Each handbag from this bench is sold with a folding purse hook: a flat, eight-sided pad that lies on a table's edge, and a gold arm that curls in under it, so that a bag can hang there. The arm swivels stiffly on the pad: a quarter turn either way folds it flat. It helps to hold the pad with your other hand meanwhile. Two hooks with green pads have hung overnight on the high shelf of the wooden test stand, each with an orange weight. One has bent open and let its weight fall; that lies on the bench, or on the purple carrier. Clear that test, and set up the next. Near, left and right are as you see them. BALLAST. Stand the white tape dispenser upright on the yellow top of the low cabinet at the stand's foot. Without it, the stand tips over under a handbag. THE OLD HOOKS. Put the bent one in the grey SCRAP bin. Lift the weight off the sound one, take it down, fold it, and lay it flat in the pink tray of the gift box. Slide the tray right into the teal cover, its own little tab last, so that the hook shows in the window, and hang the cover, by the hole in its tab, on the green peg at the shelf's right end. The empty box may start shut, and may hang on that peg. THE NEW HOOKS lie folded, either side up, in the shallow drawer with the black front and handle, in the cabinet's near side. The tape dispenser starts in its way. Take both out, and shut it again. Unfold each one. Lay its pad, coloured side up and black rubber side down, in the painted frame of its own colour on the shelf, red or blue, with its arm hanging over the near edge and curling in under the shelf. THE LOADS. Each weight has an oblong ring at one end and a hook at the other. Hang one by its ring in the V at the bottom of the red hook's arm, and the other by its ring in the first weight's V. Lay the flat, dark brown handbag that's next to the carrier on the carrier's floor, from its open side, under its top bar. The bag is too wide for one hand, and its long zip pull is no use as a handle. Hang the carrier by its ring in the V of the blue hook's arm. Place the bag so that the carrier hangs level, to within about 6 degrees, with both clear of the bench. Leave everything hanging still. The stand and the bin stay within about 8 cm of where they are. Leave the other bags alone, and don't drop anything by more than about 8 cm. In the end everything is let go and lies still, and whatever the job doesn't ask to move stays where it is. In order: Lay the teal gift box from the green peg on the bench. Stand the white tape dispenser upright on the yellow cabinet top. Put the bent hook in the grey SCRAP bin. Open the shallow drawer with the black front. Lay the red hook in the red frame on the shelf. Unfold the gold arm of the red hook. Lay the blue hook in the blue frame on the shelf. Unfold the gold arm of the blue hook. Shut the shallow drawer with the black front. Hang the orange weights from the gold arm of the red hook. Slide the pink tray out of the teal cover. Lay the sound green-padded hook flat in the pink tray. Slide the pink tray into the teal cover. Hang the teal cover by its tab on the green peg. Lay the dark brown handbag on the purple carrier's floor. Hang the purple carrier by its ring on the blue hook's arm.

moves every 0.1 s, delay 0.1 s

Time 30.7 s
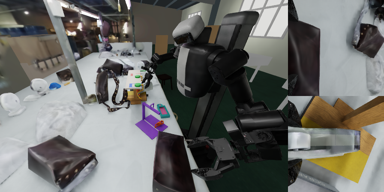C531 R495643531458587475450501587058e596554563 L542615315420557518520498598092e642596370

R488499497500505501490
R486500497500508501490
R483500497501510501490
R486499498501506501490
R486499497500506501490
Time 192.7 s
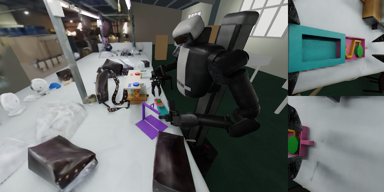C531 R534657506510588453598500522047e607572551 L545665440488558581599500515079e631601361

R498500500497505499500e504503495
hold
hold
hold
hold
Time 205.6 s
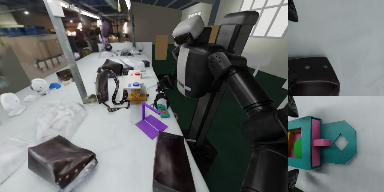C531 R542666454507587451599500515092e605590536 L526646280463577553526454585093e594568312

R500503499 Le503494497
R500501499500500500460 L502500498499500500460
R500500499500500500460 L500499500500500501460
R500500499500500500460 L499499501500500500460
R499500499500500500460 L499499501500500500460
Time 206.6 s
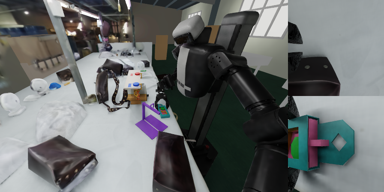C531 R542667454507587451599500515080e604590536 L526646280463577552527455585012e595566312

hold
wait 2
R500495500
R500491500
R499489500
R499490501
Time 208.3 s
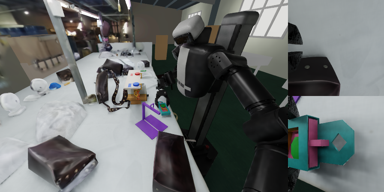C531 R542659454507587451599500514080e603589539 L526646280463577553527455585012e595566312

R499495500
R499496499
R499496499 Le501495498
R499496500 Le501494497
R499496500 L502501498
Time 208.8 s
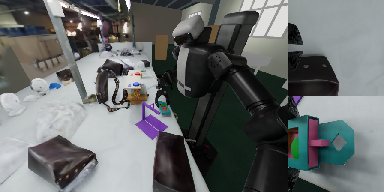C531 R542657454507587451599500515080e601588541 L526645280463577553526454585012e595566311

R499496500e493498506
R499496500e492498507
R499496499
R499496499
R499497499
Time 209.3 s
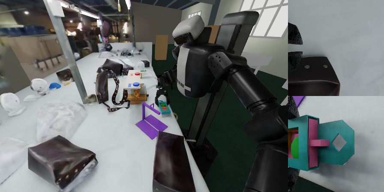C531 R542656454507587451599500515080e600587542 L526646280463577553527454585012e595565311

R499498499
hold
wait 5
R499501505501500502490e501497503
R495503516506499507490e504490508
R491504529511498514490e508482514
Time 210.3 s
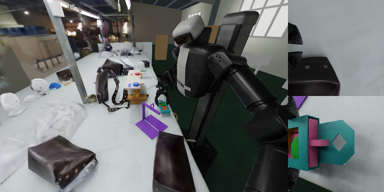C531 R540656457503589454599504515080e600584544 L526646280463577553526454585012e595565311

R489500535513497519490e511474519
R490492536514494521490e511468522
R487482532514492523490e508465522
R487475521511490523490e505465521
R491472510508489520490e502468518
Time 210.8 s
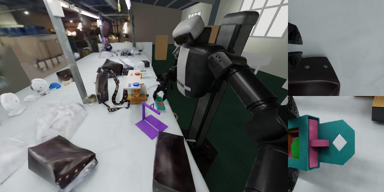C531 R531649473468591473587539530080e603572553 L526646280463577553526454585012e595565311

R495475503505490516490e501474514
R497483500503494510490e500483508
R501494500501498503490e500493503
hold
hold
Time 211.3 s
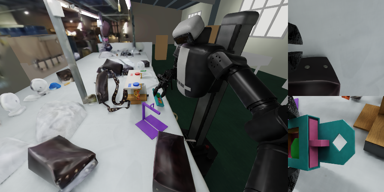C531 R529642473457586473577550539080e603564557 L526646280463577553526454585012e595565311

hold
hold
R498499503501499501490e500498501
R494497510504499504490e501494502
R489494519508498507490e503490503
R486491528512497510490e505485504
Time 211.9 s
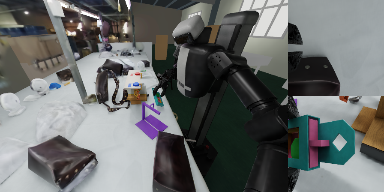C531 R526640477452585477573553543080e604561558 L526646280463577553526454585012e595565311

R483488536516495512490e506480505
R483484539519493513490e507476506
R482479541521491514490e506473506
R482476539523489515490e504470506
R483473536525487515490e502470506
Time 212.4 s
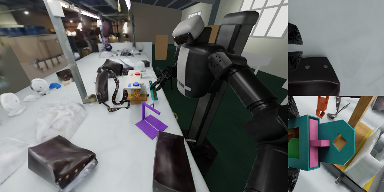C531 R515628496431572497548549573080e606549561 L526646280463577553526454585012e595565311

R486471530526486514490e500470506
R487470524526485514490e497470505
R489472517525484513490e495471505
R492475512524484511490e494473504
R494478506522485510490e493475503
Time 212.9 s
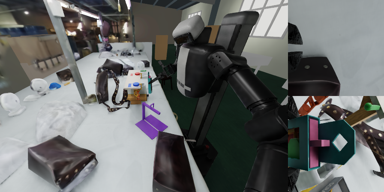C531 R509614504416554502517523596080e605537563 L526646280463577553526454585012e595565311

R496481502519486509490e493479503
R497486500515488507490e494482502
R499490500511491505490e495487501
R499495500507495503490e497492501
R500499501503498501490e498497500
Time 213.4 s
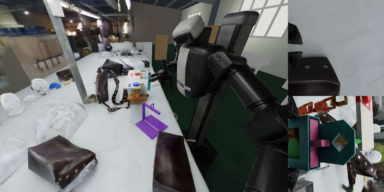C531 R507607504410543497497501600080e602529564 L526646280463577553526454585012e595565311

hold
hold
hold
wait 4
R494500500
R488500500
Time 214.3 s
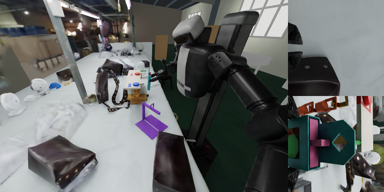C531 R507607504410543497497501600080e601529564 L526646280463577553526454585012e595565311

R486499499
R489498499
R493499499
R494500499
R492500500e488501504
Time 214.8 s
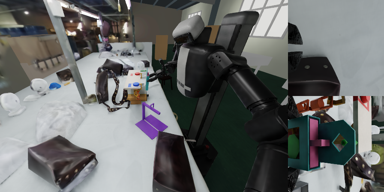C531 R502607504410543497497501600080e598531565 L526646280463577553526454585012e595565311

R491500500e487501504
R491500499
R492500500
R492499500
R493500500
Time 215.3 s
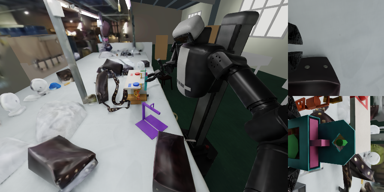C531 R498607503410543497497501600080e594532566 L526646280463577553526454585012e595565311

R493500500
R494500500
R494499500
R495500500
R495500500e491499502
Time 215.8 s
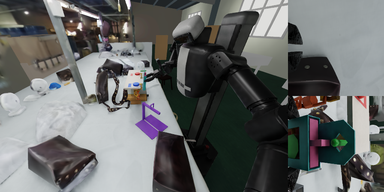C531 R496607503410543497497501600080e592533567 L526646280463577553526454585012e595565311

R496500500e491498502
R497501500
R498502501
R498502501
R497501500
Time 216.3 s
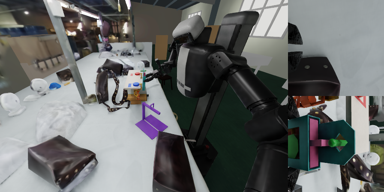C531 R494608503410543497497500600080e589533567 L526646280463577553526454585012e595565311

R497501500
R498502500
R499503500
R499503500
R499503500
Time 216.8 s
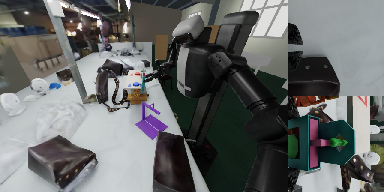C531 R493608503410543497497500600080e588534567 L526646280463577553526454585012e595565311

R499503500
R499502500
hold
Re495498501
Re495498501
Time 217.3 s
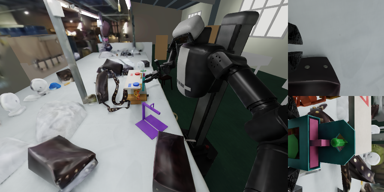C531 R493609503410543497497500600080e587534568 L526646280463577553526454585012e595565311

hold
hold
hold
hold
R501501500500500500514
R501500500500500500513
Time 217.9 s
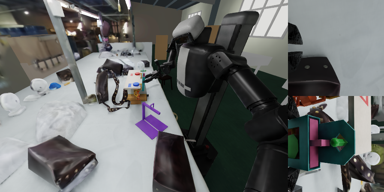C531 R493609503410543497497500600082e586534568 L526646280463577553526454585012e595565311

R500500499500500500512
R501501500500500499507
hold
hold
hold
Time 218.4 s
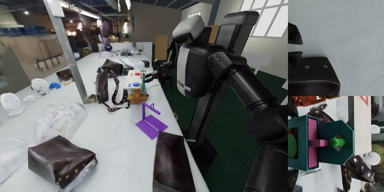C531 R493609503410543497497500600092e587534568 L526646280463577553526454585012e595565311

hold
R505497500
R510493500
R512491500
R512492500
R512492500
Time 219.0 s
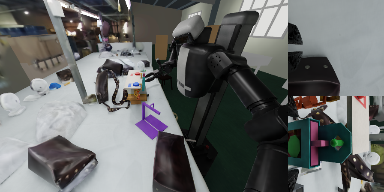C531 R497606503410543497497501600092e592530567 L526646280463577553526454585012e595565311

R513492501
R513492501
R512491501
R508494500e502489498
R504498500e496494500
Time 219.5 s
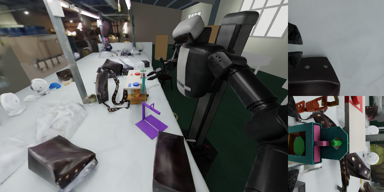C531 R503602504410543497497500600092e597525565 L526646280463577553526454585012e595565311

hold
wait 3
R499500501e501500500
R499503503e503502499
R499507505501499501500e507506499
R499511506e511510498
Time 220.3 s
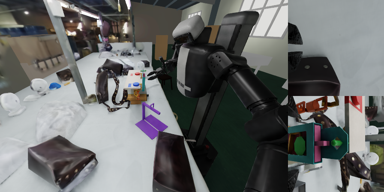C531 R503604504410543496496500600092e599527565 L526646280463577553526454585012e595565311

R499515507e514514497
R499519507500499501500e517517496
R500523506499498500500e518521494
R501528503498498500500e519525493
R501531498497498500500e518531491
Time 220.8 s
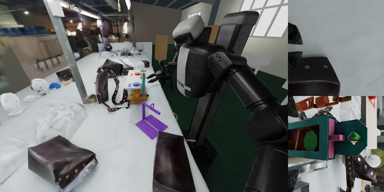C531 R503615506410542492492502600092e606537562 L526646280463577553526454585012e595565311

R501536491496496499500e517536490
R501538482494495499500e514540488
R501540473493494499500e511545486
R501542461491491498500e507548484
R500541448490489498500e501551482
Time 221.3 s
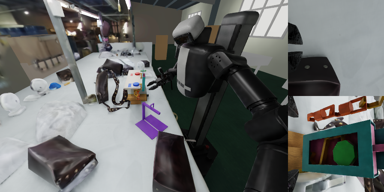C531 R505633495413543478481512597092e611554556 L526646280463577553526454585012e595565311

R500538436489487499500e495553480
R501534423488485499500e489553478
R503529414487483499500e483552476
R506521406487480501500e478550475
R510515402488478501500e472547474
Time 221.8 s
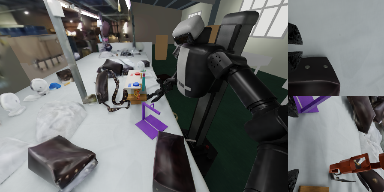C531 R508649457425537446455531584092e606578546 L526646280463577553526454585012e595565311

R514509401489476502500e468543473
R518502403489475503500e464539473
R523499408491475503500e461533473
R527497415493474504500e460528474
R530495425494475505500e461523475
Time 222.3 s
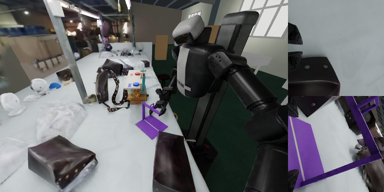C531 R521651411456523413424541550092e590596533 L526646280463577553526454585012e595565311

R530497436496476505500e462518477
R531499446498478504500e464514479
R528499457499480504500e468510482
R526500467499483504500e472507485
R520501476500486504500e477504488
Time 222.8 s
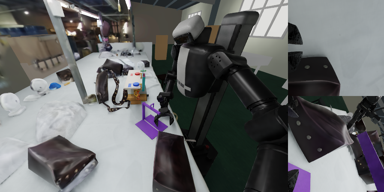C531 R537651386490517402408536516092e575603523 L526646280463577553526454585012e595565311

R515502484500490503500e483503491
R508501490500494502500e490502494
R504500495e496501497
R501499498
hold
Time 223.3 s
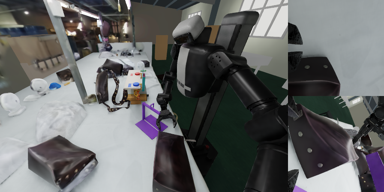C531 R540652383497517402406534509092e570604519 L526646280463577553526454585012e596565311

hold
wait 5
R500502493500500500460 L501502505
R499504488500500500460 L502504510
R499505486500500500460 L504505513
R498506487500500500460 L504504513
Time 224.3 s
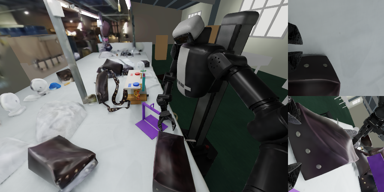C531 R540653379497517402406534509056e569605517 L526647283463577552526455585012e598565311

R499505488500500500460 L503503511
R499502491500500500464 L503504512
R498501494500500500477 L503505513
R498501495500500500490 L504505514
R499501495 L504504514
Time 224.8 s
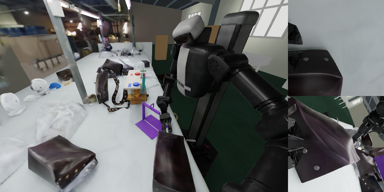C531 R539654374497517401406534508011e569607512 L527649290463577552526455585012e604564311

R500501496 L503503510
R499500495 L503501510
R499499493 L502500511
R498495491 L503500511
R498493492 L503500509
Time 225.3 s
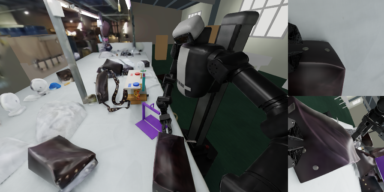C531 R539654372498518402406534508011e568607510 L528649294463577551526456586011e609564311

R498494494 L503500511
R499494496 L503500514
R499490496 L502500513
R499486496 L502500512503501500500
R499484496 L502501512503501500500
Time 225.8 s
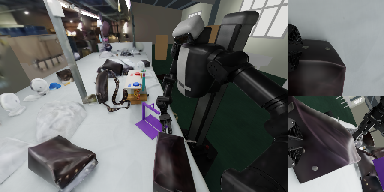C531 R539653371498519402406534509011e568607510 L528649294462578550526457587009e611563311

R499480496 L501497511503501500500
R498476496 L501493511504501500500
R498476495 L501492511504501500500
R497482495 L502494511503501500500
R497488496 L502496511503501500500
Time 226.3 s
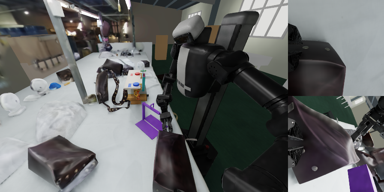C531 R540649371498519402406534509011e567606512 L528647294462578549526458587009e611562311

R497489496 L502497511504501499500
R497489496 L501497511504501499500
R497490496 L501497511504501500500
R498491496 L502498511503501500500
R498491496 L502497511503501500500
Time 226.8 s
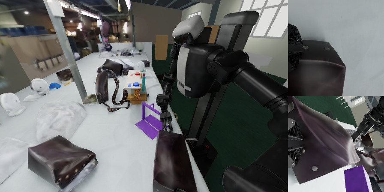C531 R539648371498519402406534509011e567606513 L528645294462578549526458587009e612561310

R498491496 L502497511504501500500
R498491496 L501497511504501500500
R498491496 L501496511504501500500
R498491496 L501496511503501500500
R498491496 L502496511503501500500
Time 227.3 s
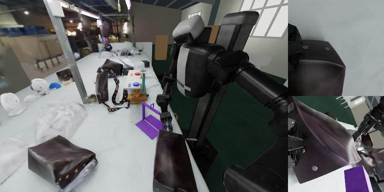C531 R539648371498519402406534509011e567606513 L528644295462578550526458587009e612560310

R498491496 L502498511503501500500
R498491496 L502499511504501499500
R498491496 L501500511504501499500
R498491496 L502500510503501500500
R498491496 L503501510503501500500
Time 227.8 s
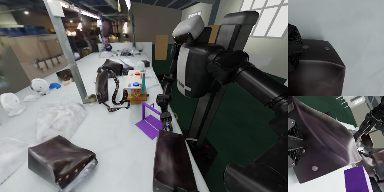C531 R539648371498519402406534509011e567606513 L528643295462578550526457587009e612560310

R498491496 L502501510503501500500
R498491496 L501501511503501500500
R498491496 L501501511503501500500
R498491496 L502501511504501500500
R498491496 L502501510504501499500
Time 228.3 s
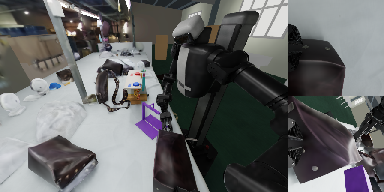C531 R539648371498519402406534509011e567606513 L528643295462578549526458587009e613560310

R498491496 L502501510504501499500
R498491496 L502501510503501500500
R498491496 L502501511503501500500
R498491496 L502500511503501500500
R498491496 L502500511503501500500
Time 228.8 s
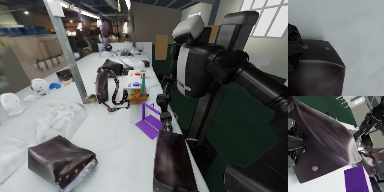C531 R539648371498519402406534509011e567606513 L528643295462578550526458587009e612560310

R498491496 L502501510503501500500
R498491496 L502501510504501499500
R498491496 L502501510504501499500
R498491496 L502501510503501500500
R498491496 L502501511503500500500
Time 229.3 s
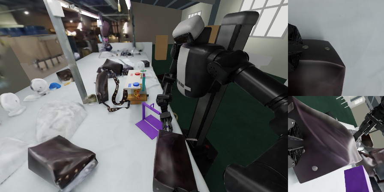C531 R539648371498519402406534509011e567606513 L528643295463578550526457587009e612560310

R498491496 L502501511503501500500
R498491496 L502501511504501500500
R498491496 L502501511504501500500
R498491496 L502501510503501499500
R498491496 L502501511503501499500
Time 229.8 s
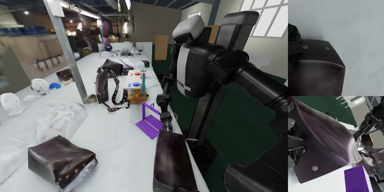C531 R539648371498519402406534509011e567606513 L528643295462578550526457587009e613560310

R498491496 L502501511503501500500
R498491496 L502501510503501500500
R498491496 L502501510504501500500
R498491496 L502501510504501500500
R498491496 L502501510503501500500
